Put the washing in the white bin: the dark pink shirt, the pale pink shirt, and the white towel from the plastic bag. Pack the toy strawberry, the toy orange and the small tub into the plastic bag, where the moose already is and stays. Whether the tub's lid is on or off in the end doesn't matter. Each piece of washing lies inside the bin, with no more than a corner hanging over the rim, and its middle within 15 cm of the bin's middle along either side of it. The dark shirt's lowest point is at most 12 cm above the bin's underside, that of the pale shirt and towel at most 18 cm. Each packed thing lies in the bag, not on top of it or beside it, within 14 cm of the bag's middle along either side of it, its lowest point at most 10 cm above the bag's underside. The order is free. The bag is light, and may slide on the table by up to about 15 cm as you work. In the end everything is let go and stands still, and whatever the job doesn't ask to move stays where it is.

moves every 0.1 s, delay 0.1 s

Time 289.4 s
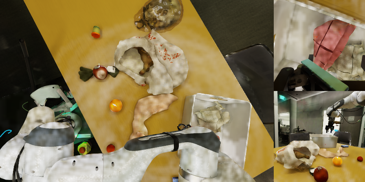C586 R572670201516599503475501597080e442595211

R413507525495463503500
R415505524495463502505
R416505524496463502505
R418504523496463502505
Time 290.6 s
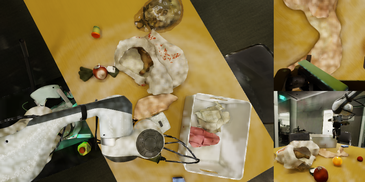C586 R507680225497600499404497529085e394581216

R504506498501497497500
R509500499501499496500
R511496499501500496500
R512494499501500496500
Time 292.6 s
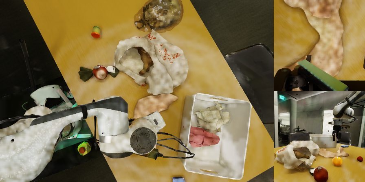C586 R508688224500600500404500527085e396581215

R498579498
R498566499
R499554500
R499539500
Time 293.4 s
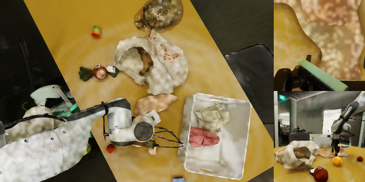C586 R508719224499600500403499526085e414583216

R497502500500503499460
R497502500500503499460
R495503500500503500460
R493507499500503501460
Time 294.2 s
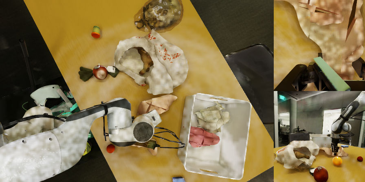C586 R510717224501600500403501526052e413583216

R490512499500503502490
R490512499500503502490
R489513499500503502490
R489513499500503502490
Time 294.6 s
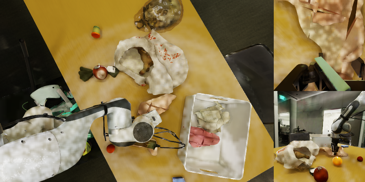C586 R511716224502600500403502526050e413583216

R489514499500503502490
R489514499500503502490
R488515499500503503490
R488515499500503503490
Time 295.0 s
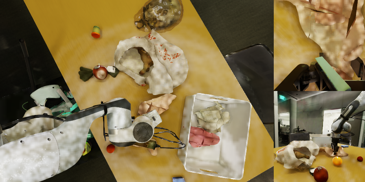C586 R511716224502600500403502526048e413583216

R488515499500503503490
R488516499500503503490
R488516499500503503490
R488516499500503503490
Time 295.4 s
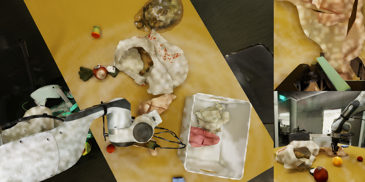C586 R511715224503600500403502526046e412582216

R487517499500503503490
R487518499500503503460
R486519499500503504460
R485521499500503504462
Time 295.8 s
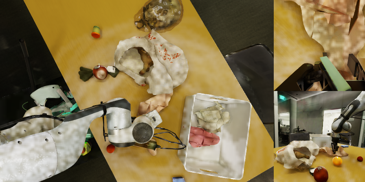C586 R511714224504600500403503526037e412582216

R485521499500503504463
R485521499500503504463
R485521499500503504463
R485521499500503504490
R485521499500503504490
R487507499499502503490
R490492498499502503490
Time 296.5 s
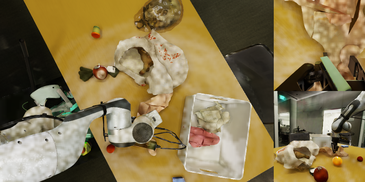C586 R511714224504600500403503526036e411582216

R493467498499501501490
R498445497499500500467
R503424496499500498468
R506409496500499497468
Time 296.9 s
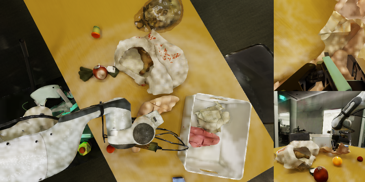C586 R512706224503600500403503525031e407582215

R506401496500498496490
R505401496500497496490
R505403497500497496471
R506406497499497496473
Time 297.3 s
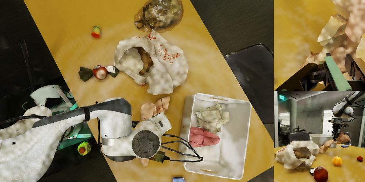C586 R517674222509600500403509523027e394581214

R508408498499497496473
R510408498499497497473
R518411498499496496490
R526413498499495496490
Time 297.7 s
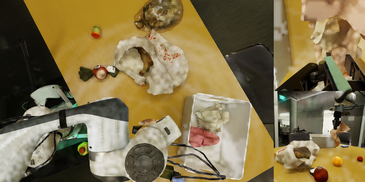C586 R520647221515599499403515521026e391581214

R545426497499495495490
R563438497499494494490
R582462497499494494490
R594481497499493494490
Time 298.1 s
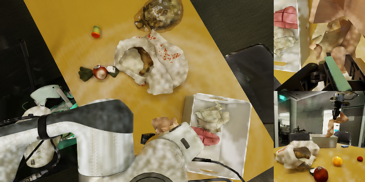C586 R533625219525597499404525516026e399582214

R601496498498493494490
R606503500499493493490
R607508501499493493490
R605511501500493493490
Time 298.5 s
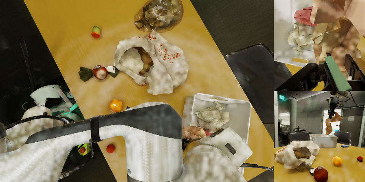C586 R556624217530595498405530511026e417584215

R592530501501494498490
R578548500502495503490
R555567500502496509490
R535579499503498513490
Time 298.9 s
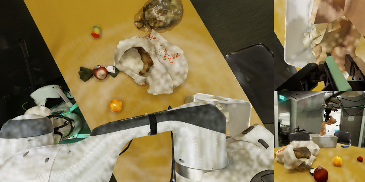C586 R579635216531595497405531505026e439593216

R519580498503499513490
R510575497504499512490
R505568496504499510490
R503563494504499508490
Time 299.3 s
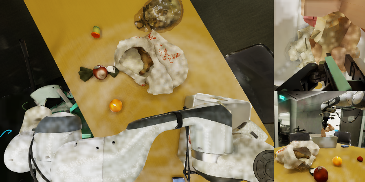C586 R586660214519598496402519504026e452602216

R503562493504499506490
R503564493504500505490
R502555495505500504477
R501544497505500503481
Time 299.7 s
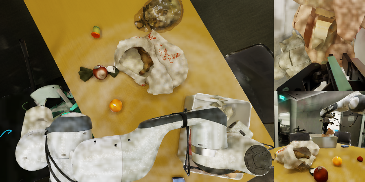C586 R586680210511599496401511504019e458608215

R500526500505500501540
R499513501504500500540
R497506501504500500540
R497503502504500500540
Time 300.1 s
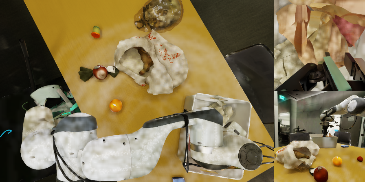C586 R587686210510599496401510503034e460610215

R498503503504500500540
R498503503504500500532
R498502503504500500522
R498502503503500500513
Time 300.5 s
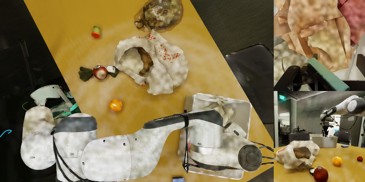C586 R587686209510599497401510504071e460610215

R498500503
R498499503
R498498503
R498498502
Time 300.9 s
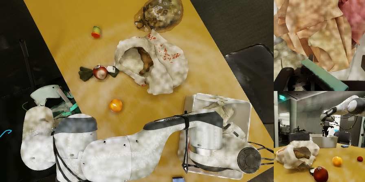C586 R587687210510600500401510504080e460610214

R498498501
hold
hold
hold
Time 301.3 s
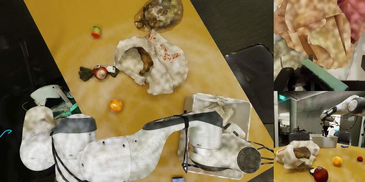C586 R586686210510600500401510504080e460610214

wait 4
R501487500
R500474500
R494453501500501500500
R486437503500502501500
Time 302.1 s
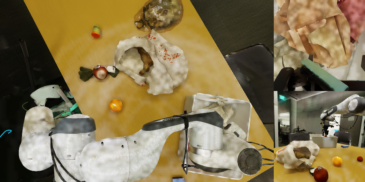C586 R586684210511599500401511504080e458608214

R462448512499506503500
R441467520498510504500
R422489526497513505500
R409505528495515506500
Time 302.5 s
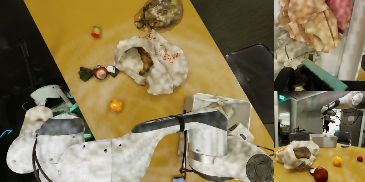C586 R576669215510600501401510509080e448600215

R405510526494515505500
R403511524494516504500
R404510522495516503500
R405508521495516502500
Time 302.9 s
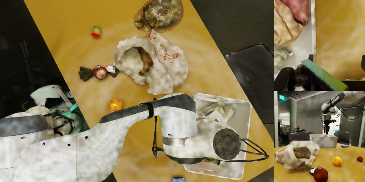C586 R554671225503600497402504521080e433590217

R408507520495516501505
R410506520494516501505
R412506520494516500500
R413506520494515500500
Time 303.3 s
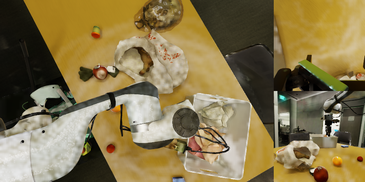C586 R525675235497600494406500535085e411583216

R414505519495515500500
R415504519495516501500
R416504519495516501500
R415504520496516502500
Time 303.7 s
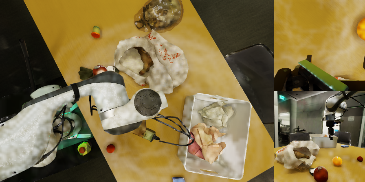C586 R503678242495599490411500546085e395581215

R423509519497515501500
R432513516498514501500
R453516508498510501500
R472516502499507501500
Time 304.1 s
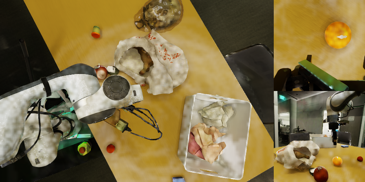C586 R481683248492599487417500556085e381583213

R489509500500505500500
R499503502501504499500
R503497505502504499500
R505494506502503499500
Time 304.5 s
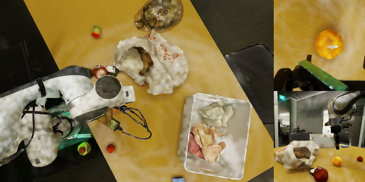C586 R475688248490599486418500558085e377584212

R505492506502503499500
R505492505501503499500
R505492504
R504493504
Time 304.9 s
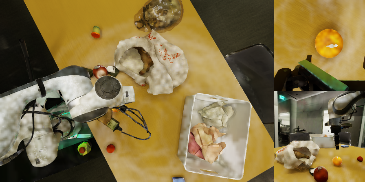C586 R475687248491599487419500559085e377584212

R503495503
R501498502
hold
hold
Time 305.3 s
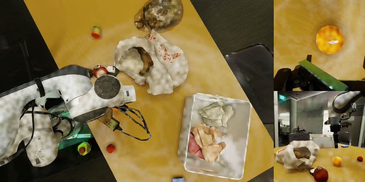C586 R477686249492599488420501560085e377584211

R498501499
hold
hold
hold
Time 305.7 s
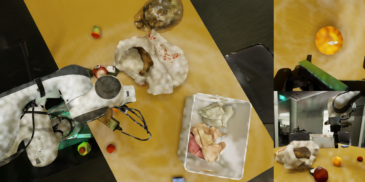C586 R476686249491599488420500560085e377584211

hold
hold
hold
hold
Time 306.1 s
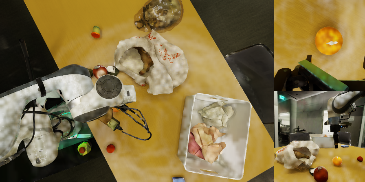C586 R476686249490599487420500560085e379583211

hold
R499514497
R498528495
R496550491
R495568489
R494572488
R495568487
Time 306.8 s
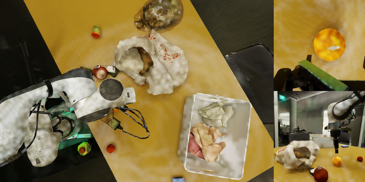C586 R474700248488599488420498560085e383583213

R497553488
R500540489499500497500
R503524490499499497500
R504514491499499497500
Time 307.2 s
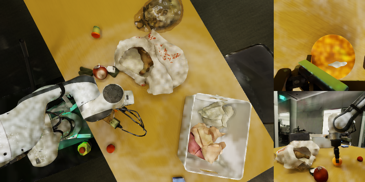C586 R472714246487598488421497561085e389582215

R504507492499499497460
R504504492499499496460
R504503492499499496460
R504503492499499496460
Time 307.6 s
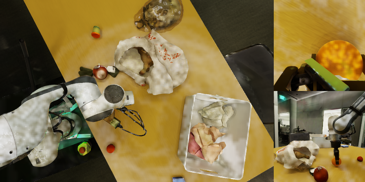C586 R472715246487599488420497560070e391581215

R503503493499500497460
R501502494499500498460
R500501496499500498460
R499501497
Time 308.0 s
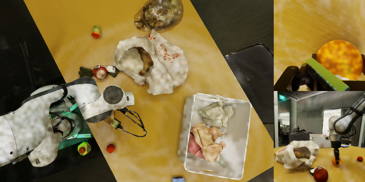C586 R474715245490599488420499560070e391581215

R498501498
R498501499
R498501500
R498501500
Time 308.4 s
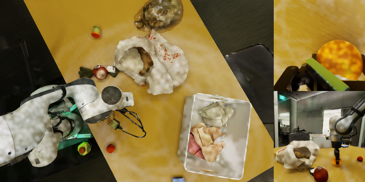C586 R474715244491599487420501560070e390582215

R498501500
R498501500
R498501500
R498501500
R498501500
R498501500
R498501500
R498487500
R498472500
R504455514499500499490
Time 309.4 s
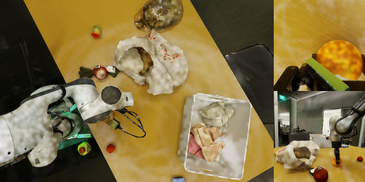C586 R473715244491599487420501560070e388582215

R513440529500500496490
R525444556499500491490
R532455576499500489490
R534469588498500488490
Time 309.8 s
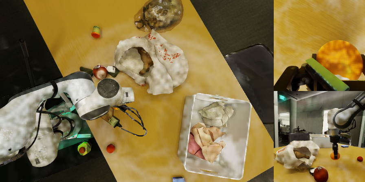C586 R477703250497599485421507561070e385582215

R537479593498500489490
R542485595498500489490
R546488598499501489490
R548491598499501489490
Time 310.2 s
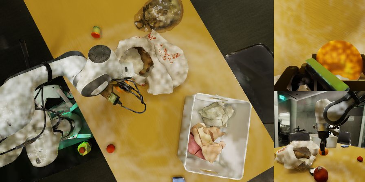C586 R487695276514597480423523559070e394582221

R549494599500501489490
R547511583500501492490
R545528567500502494490
R537542539
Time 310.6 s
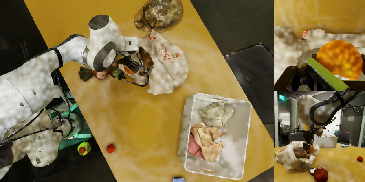C586 R499696298527594479426534558070e411584229

R531550521
R523543512
R519533507
R515517508501500500514
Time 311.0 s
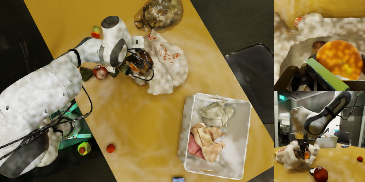C586 R505709300526594477427535559070e425588233

R512505509501500500512
R510498509501500500512
R509496509501500499506
R508497508
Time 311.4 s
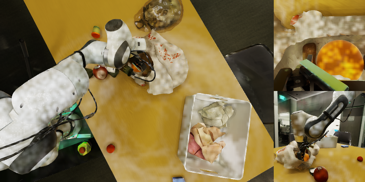C586 R506713300526594477427534559083e428590234

R507497508
R506498507
R504500505
R502501503
